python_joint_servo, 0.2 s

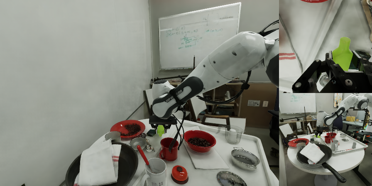R joints 7 70 -26 -65 20 138 52, 772 -172 58, 11 -20 -97, 92 40 2, 43. Camera 456 480 497, 56 -79 -24, -83 -56 -7
arm.servo_j([0.115, 1.224, -0.452, -1.132, 0.343, 2.414, 0.911])
arm.gripper.move(0.043)

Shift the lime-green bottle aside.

arm.servo_j([0.090, 1.299, -0.440, -1.029, 0.360, 2.379, 0.962])
arm.gripper.move(0.003)
